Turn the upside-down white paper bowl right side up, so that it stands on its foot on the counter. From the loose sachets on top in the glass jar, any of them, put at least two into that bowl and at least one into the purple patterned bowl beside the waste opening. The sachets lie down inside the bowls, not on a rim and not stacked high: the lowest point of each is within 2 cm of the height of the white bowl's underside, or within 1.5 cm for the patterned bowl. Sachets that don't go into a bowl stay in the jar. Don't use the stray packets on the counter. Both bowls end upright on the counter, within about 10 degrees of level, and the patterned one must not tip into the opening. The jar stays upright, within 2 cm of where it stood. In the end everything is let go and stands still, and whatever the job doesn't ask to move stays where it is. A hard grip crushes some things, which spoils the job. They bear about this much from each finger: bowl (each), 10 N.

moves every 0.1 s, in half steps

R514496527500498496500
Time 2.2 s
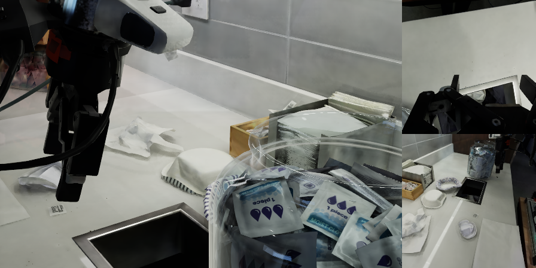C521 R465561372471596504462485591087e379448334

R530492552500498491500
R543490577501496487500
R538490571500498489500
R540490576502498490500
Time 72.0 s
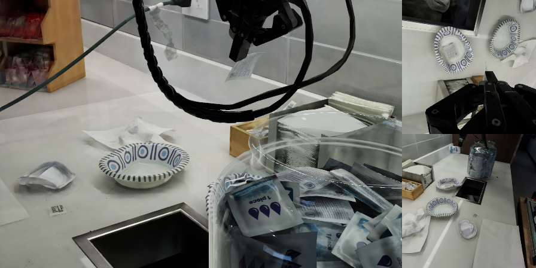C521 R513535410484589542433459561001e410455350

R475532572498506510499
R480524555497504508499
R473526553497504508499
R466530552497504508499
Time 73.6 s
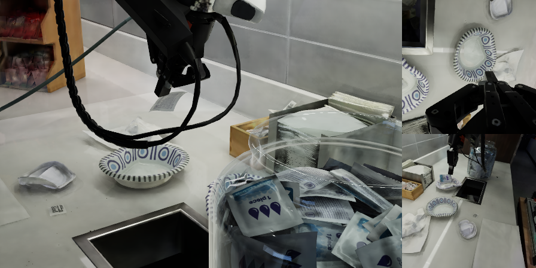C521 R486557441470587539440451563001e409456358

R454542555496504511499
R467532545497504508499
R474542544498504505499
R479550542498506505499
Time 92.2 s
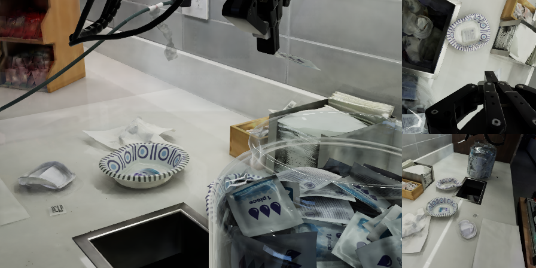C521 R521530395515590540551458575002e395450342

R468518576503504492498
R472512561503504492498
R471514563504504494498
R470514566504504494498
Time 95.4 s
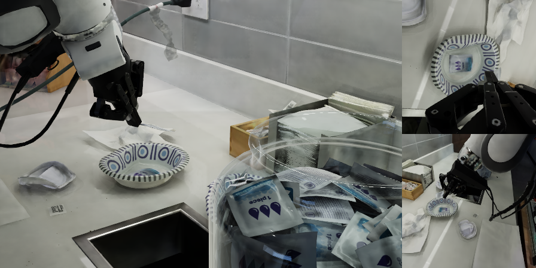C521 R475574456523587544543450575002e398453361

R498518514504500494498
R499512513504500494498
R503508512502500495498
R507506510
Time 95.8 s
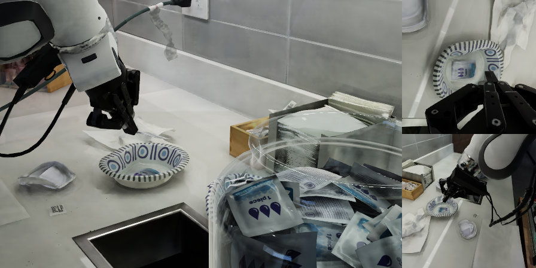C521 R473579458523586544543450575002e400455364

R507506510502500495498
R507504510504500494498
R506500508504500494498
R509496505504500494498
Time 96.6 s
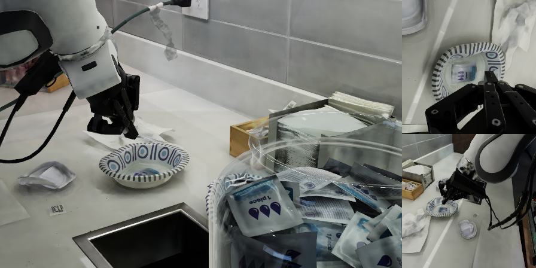C521 R473581459525586545542448575002e402456366

R507490501
R504492500
R502496499
hold
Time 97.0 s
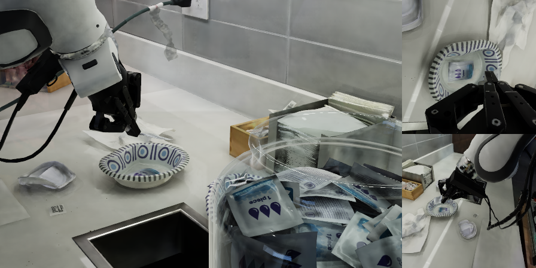C521 R474580459526585546541447574002e402456366

hold
hold
R491508489490500507498
R482516479481500511498
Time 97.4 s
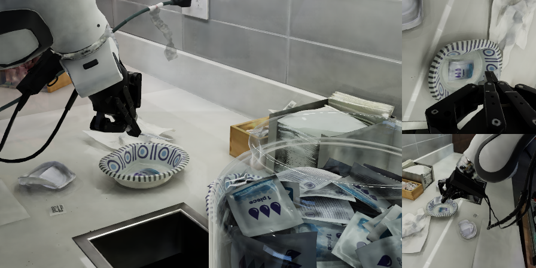C521 R475580459525586545541449575001e402456366

R480516480482500513498
R477518482483502512498
R477520482485504511498
R479522483487504510498
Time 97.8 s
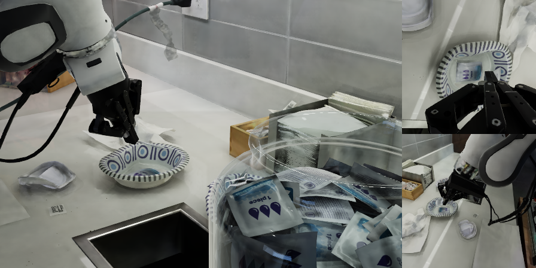C521 R473583458522590539543456579001e401456367

R485524485489504509498
R487524486490502507498
R488528488490502507498
R491530491490502507498
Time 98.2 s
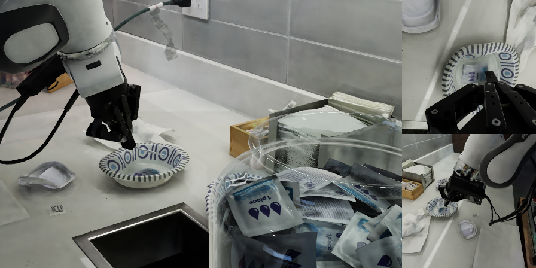C521 R472585457520591536544459580001e401456367

R492528492490502507498
R493522494492502506498
R497514497493502503498
R497510497493502503520
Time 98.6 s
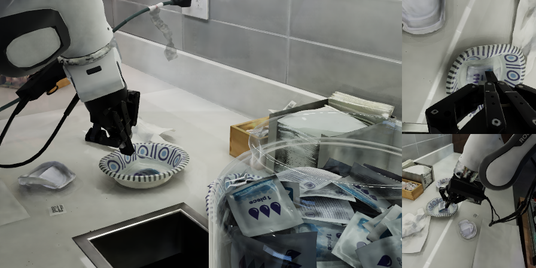C521 R472588456519592535544461581002e402457368

R497508497495502502520
R497508497495502504519
R497506497497502503509
R497504499
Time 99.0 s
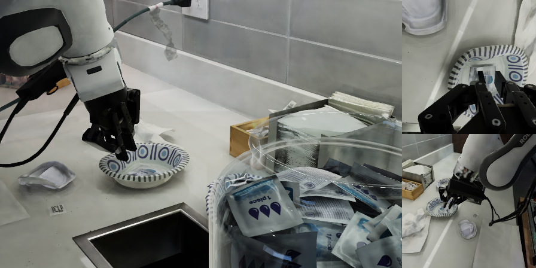C521 R471588456518593533545463581021e401457369

hold
hold
hold
hold
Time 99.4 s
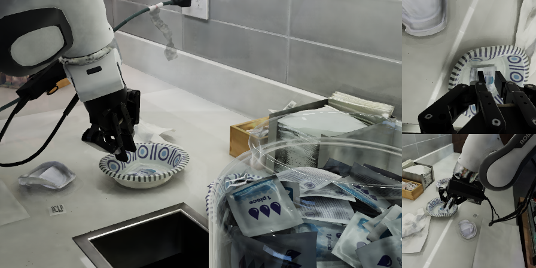C521 R471589456518593532545463581021e401457368

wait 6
R499462494
R496424486
R506404480491494500506
R514396476485486500506
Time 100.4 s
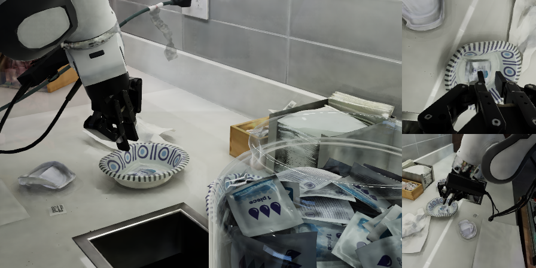C521 R472581455517594530543465583025e400455365

R528406474478478501513
R540422476474472501508
R548436481470468500515
R554446483468464501508
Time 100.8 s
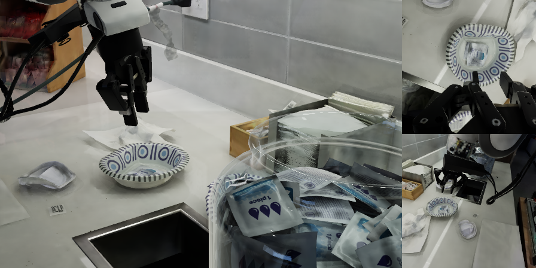C521 R477570452514597521535475590037e398453360

R559450485468464501515
R565454489468462501508
R568458491468462501515
R569460493468460501508
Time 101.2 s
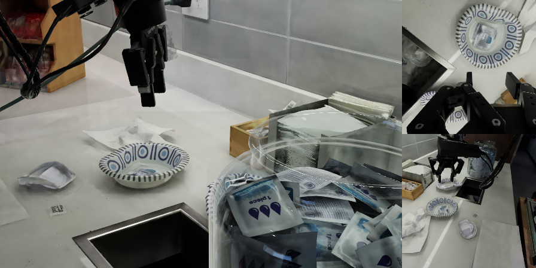C521 R485561448511599506518493598057e400454362

R553474501476470500506
R536488506485480500500
R517502508494488501500
R508506508496490502500
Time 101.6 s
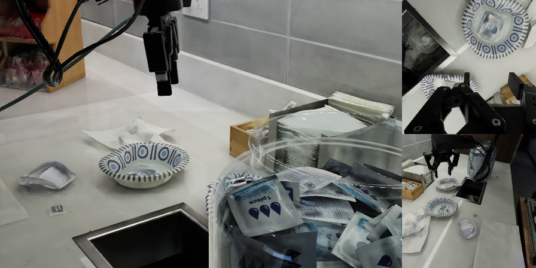C521 R490558448510599499511500599059e403456366

R504506505498492501500
R503502503498492501500
R503502503498494501500
hold
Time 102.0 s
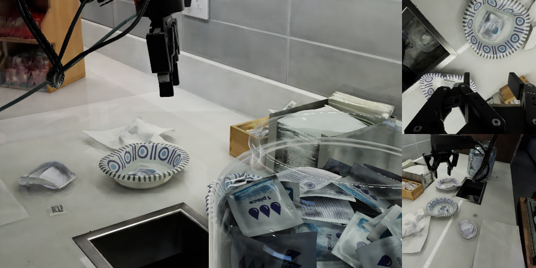C521 R491558448510599498508501600059e403457366

hold
hold
hold
hold
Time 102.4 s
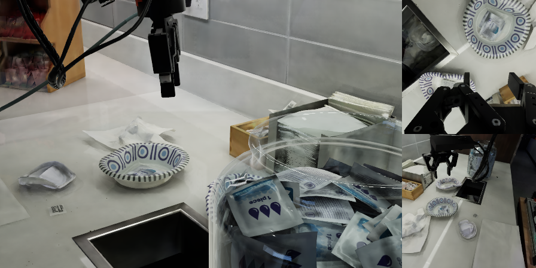C521 R491559448510599498507501600059e404457367

hold
hold
hold
hold
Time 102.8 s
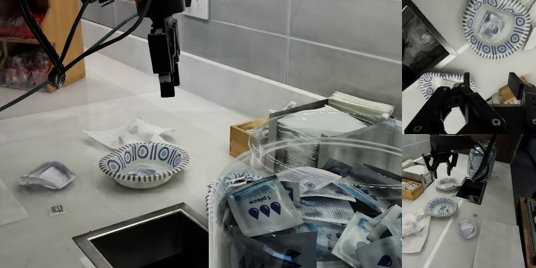C521 R491559449510599498507501600059e404457367

hold
hold
hold
hold
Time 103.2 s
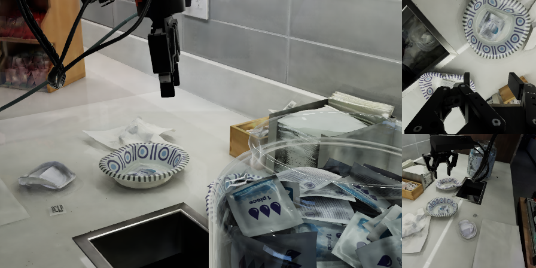C521 R491559449510599498507501600059e404457367

hold
hold
hold
hold
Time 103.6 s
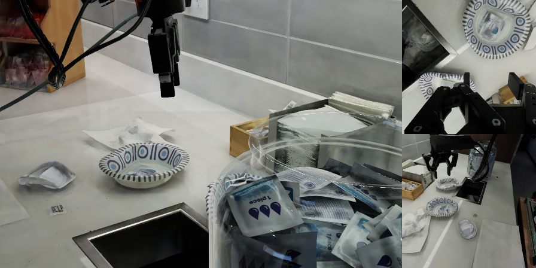C521 R491559449510599498507501600059e404457367

done
